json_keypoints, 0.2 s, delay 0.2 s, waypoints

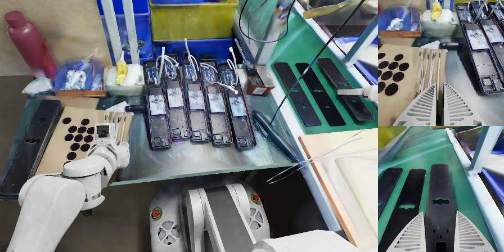R 562 -625 43, 67 -3 -74, -3 -100 2, 71. L 438 327 23, 66 -8 -75, -11 -99 1, 14. Camera 35 212 706, 54 -16 -82, -17 -98 7
{"right": {"points": [481.2, -620.7, 132.3, 563.0, -579.1, 42.6, 560.5, -670.1, 44.3]}, "left": {"points": [359.4, 336.4, 112.4, 436.5, 309.8, 22.8, 440.3, 343.9, 22.5]}}

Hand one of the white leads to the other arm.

{"right": {"points": [479.2, -616.5, 125.0, 559.4, -593.7, 35.0, 557.6, -644.8, 35.0]}, "left": {"points": [365.7, 337.6, 112.7, 443.3, 309.8, 23.6, 447.6, 345.6, 23.5]}}
